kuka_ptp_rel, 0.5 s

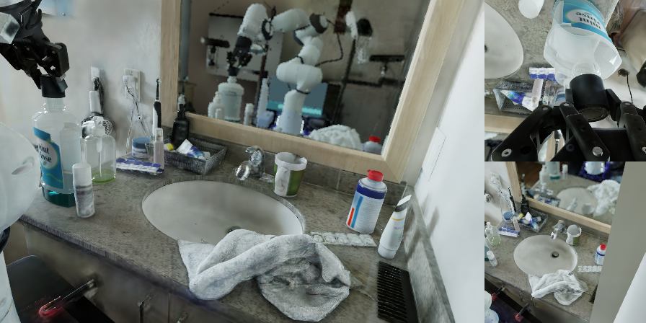R joints 14 -52 37 -157 24 136 9, 291 299 271, 43 15 -89, -36 93 -2, 43. Camera -52 -369 400, 81 45 -37, 52 -85 11

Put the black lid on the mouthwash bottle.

PTP_REL {A1 0.15, A2 0.20, A3 -0.01, A4 -0.17, A5 -0.13, A6 0.27, A7 0.19}
GRIP(3.3)
